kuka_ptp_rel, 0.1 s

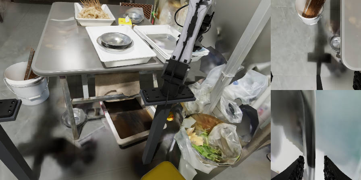R joints -42 98 54 -30 -21 42, 288 -492 39, 41 9 -91, -90 -12 -42, 27. L joints 13 78 98 -83 6 11, 279 357 313, 46 0 -89, 0 -100 0, 94. Camera -414 -17 427, 72 -27 -64, -25 -96 12

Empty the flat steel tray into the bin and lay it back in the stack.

R: PTP_REL {A1 -0.36, A2 -0.64, A3 0.56, A4 -1.64, A5 0.36, A6 -0.49}
R: GRIP(28.0)
